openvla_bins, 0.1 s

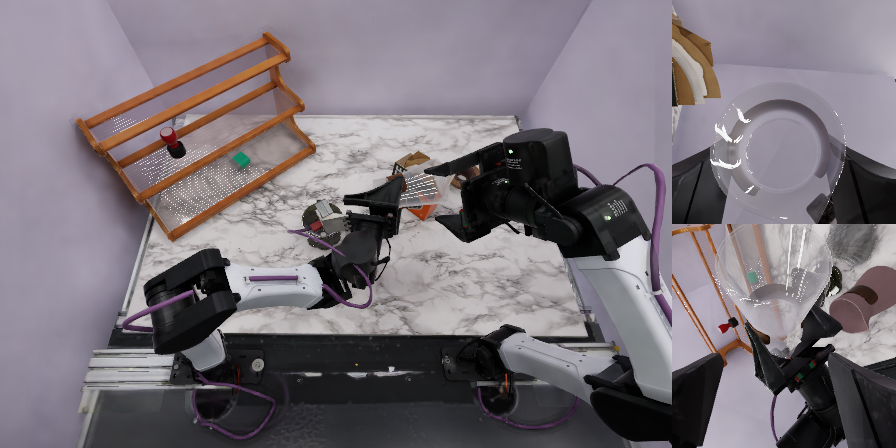R 186 -53 628, -32 -25 92, 29 90 34, 89. L 118 -65 704, 23 -88 42, -16 -46 -88, 69. Camera 852, 0 -49 -87

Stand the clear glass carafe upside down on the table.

128 128 128 128 128 128 255 128 128 128 128 128 128 81
